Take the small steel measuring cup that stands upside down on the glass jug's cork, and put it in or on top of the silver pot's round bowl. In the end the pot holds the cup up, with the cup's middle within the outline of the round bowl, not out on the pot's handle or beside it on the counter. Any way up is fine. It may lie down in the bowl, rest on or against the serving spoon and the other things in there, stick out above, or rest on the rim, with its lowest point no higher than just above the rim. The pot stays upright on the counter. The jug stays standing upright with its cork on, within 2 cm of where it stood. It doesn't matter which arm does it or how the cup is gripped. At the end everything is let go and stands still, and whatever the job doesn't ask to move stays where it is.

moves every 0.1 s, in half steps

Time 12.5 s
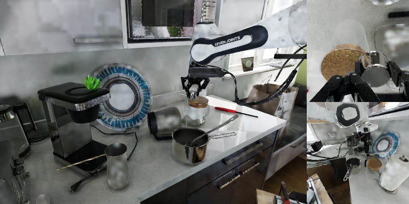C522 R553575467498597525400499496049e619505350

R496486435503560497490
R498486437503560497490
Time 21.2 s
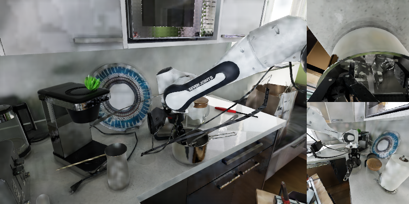C522 R536619428526597503488500599064e604510353

hold
R502480499
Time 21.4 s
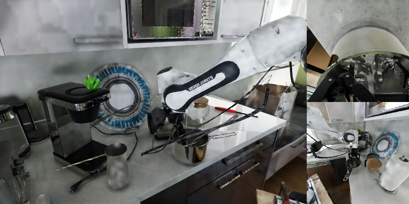C522 R536618428526597503488500599064e604510353

R502462499
R503432497
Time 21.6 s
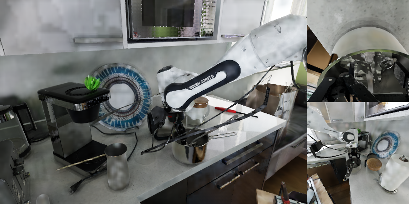C522 R536617428525597503488500599064e604510353

R503410497
R503392497499502498523
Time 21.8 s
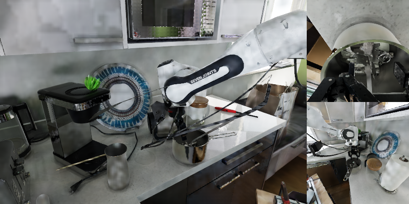C522 R536612428525597503488500599064e606509352

R503384495499502498523
R502394494499502498521
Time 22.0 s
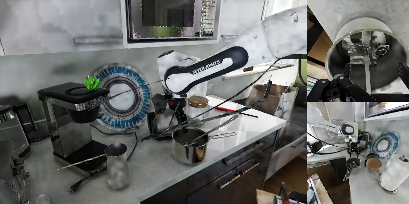C522 R537600428525597504489499599080e609507350

R500406494499500498511
R498442493
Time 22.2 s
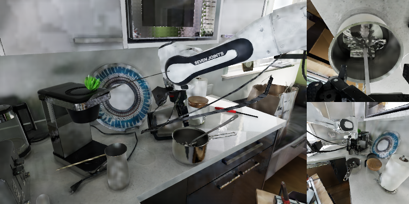C522 R537594428525597504489499599087e610507349

R496472493
R496494493
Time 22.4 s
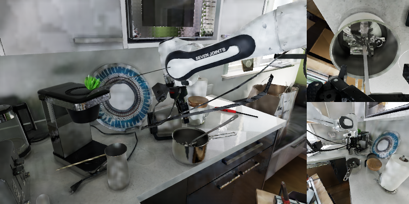C522 R537590428524597504488499599087e611507348

R496504493
R495504497
